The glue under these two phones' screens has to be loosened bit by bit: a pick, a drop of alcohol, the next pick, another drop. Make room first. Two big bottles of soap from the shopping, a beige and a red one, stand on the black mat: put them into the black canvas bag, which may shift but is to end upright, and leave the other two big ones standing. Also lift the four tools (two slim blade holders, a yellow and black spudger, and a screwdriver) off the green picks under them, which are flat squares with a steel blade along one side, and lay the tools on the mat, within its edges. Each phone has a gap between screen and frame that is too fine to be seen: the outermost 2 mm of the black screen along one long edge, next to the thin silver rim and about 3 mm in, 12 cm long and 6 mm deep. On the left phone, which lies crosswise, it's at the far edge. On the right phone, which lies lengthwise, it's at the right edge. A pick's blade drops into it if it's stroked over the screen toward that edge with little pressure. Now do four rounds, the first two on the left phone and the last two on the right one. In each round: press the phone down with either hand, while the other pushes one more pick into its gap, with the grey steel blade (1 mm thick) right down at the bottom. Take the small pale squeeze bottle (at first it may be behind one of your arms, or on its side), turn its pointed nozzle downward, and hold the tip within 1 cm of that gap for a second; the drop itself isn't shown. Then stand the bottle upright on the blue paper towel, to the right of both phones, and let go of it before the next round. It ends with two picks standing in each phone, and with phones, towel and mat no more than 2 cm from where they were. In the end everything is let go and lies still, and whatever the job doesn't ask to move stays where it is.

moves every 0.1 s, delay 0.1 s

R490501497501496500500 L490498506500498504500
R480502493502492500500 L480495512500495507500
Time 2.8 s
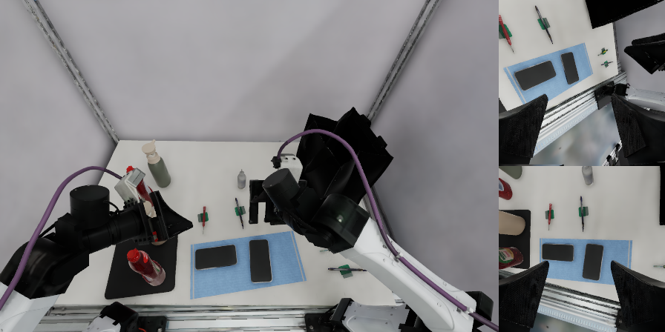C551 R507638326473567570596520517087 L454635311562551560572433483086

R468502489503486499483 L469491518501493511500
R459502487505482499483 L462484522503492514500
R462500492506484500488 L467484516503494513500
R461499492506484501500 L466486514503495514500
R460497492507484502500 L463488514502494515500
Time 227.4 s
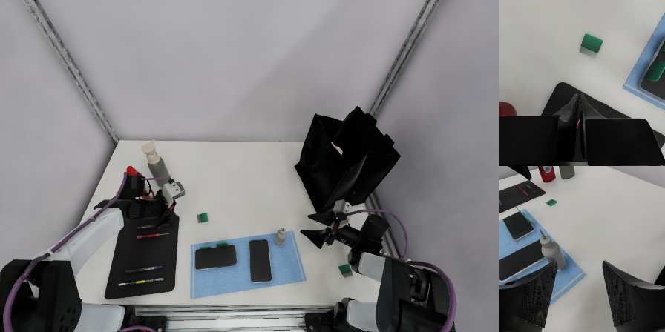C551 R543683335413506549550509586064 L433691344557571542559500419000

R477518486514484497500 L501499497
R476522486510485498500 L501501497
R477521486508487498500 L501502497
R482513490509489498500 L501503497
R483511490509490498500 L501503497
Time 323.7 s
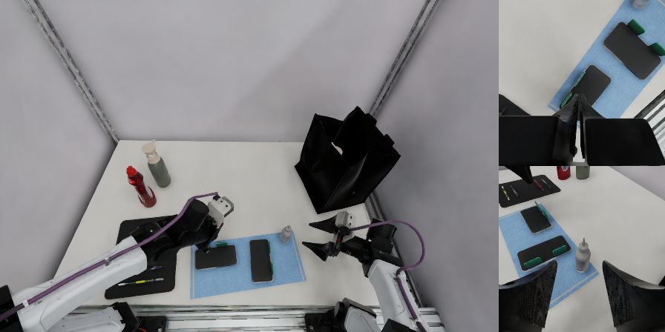C551 R541675324411509545545499589064 L472677322548572549572499430000

R510509515508501500500 L502494503
R509508516508500499500 L502495502
R507509515507500499500 L503496502
R505509514507500499500 L503495502
R503509512506499499500 L503496502
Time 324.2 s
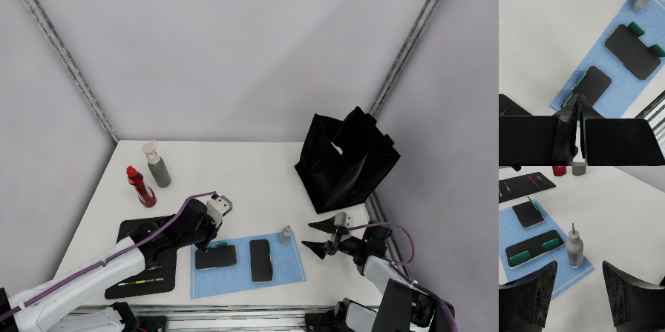C551 R543683328411506545546500589064 L471677322549572550572500431000

R502508512507499498500 L502496502
R500506512507498498500 L502498501
R497507510507497498500
R496509507506497498500
R495508507506497498500
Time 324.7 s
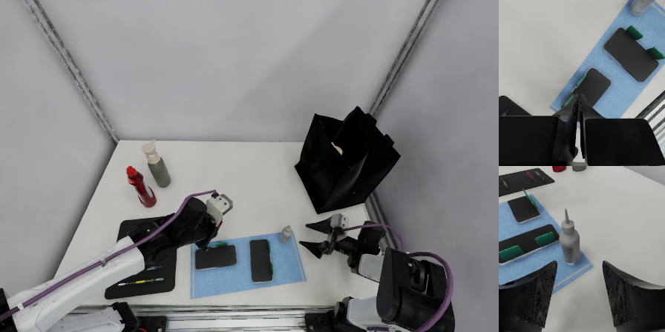C551 R542690330410505544544501590064 L472675323549571551572500431000

R494508505506497498500
R494508504506498498500
R493509503505498499500
R494507504505498498500
R497503506506499498500
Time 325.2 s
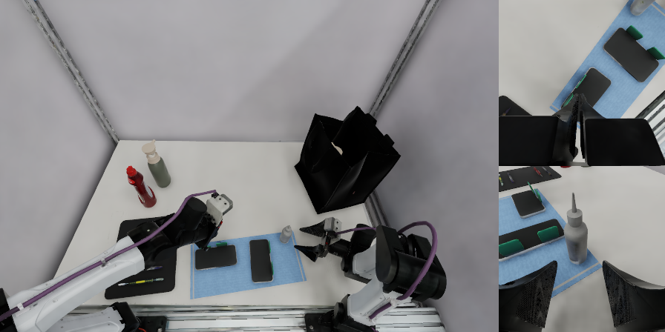C551 R538697328408504539539502592064 L472675323549571551572500431000

R499500508506500497500
R500502508505500498500
R499504507503500498500
R499506507
R499505508502500498500
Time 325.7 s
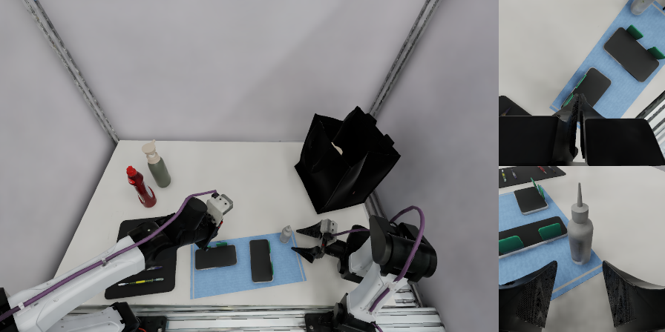C551 R536699328407504536536501593064 L472675323549571551572500431000

R500505509503500498500
R501503509503501498500
R503501511504502498500
R504498512505502497500
R505497512505502497500
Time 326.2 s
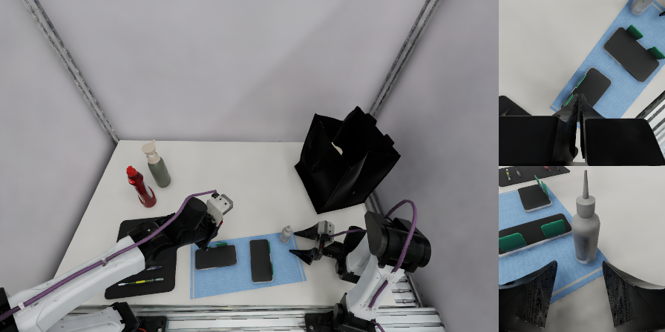C551 R535702327406504534534503594064 L472675323549571551572500431000

R505497512504502497500
R505496512505502497500
R505496511504502498500
R503498507503502499500
R502500504
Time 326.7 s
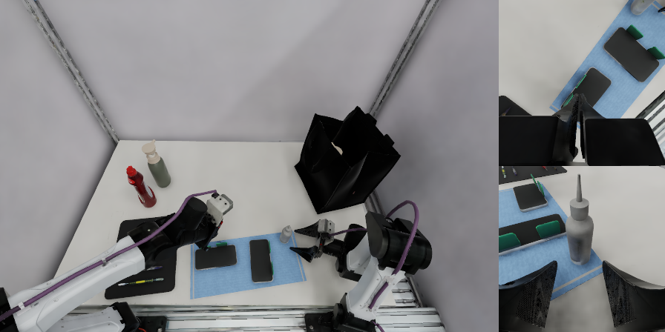C551 R535701329406505534534500594064 L472675323549571551572500431000

R501500503
hold
hold
hold
hold
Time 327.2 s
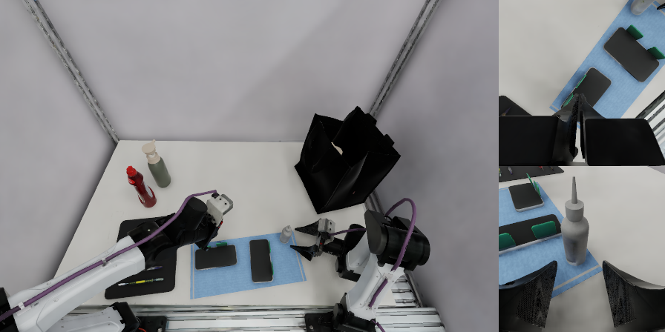C551 R536701330407504536536497593064 L472675323549571551572500431000

R500501498
R500501498
R500501498
R500501498
hold
R500501498
R500501498
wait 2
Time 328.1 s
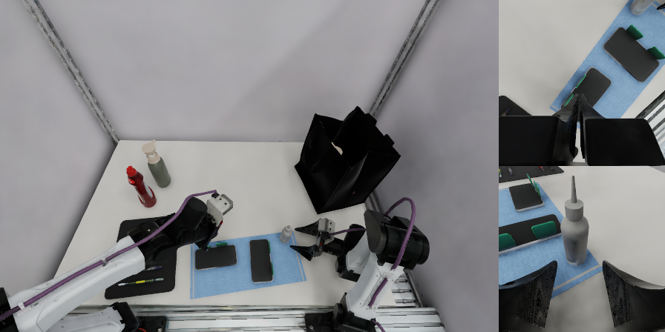C551 R536701330407504536536499593064 L472675323549571551572500431000

hold
hold
hold
hold
R493502502499499499500
